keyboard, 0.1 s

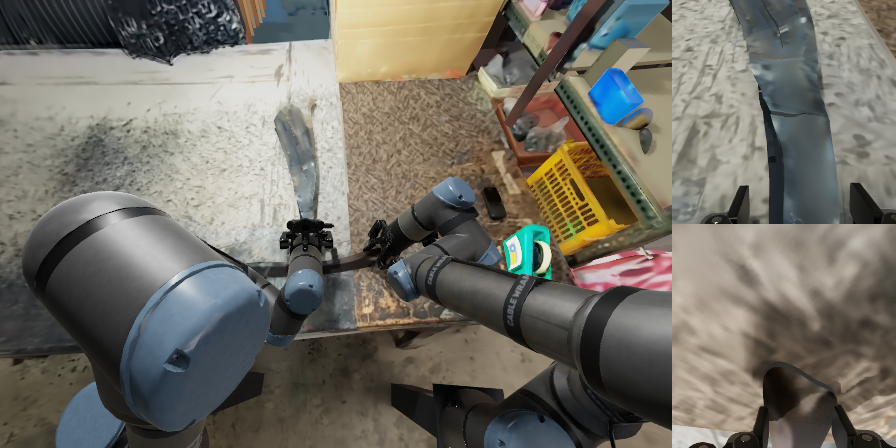R 97 740 273, -49 86 -13, 25 0 -97, 46. L -84 737 358, -8 64 77, 100 7 4, 70. Camera 761, 0 89 45, 100 0 0

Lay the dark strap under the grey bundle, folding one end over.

R> x41 L> s1
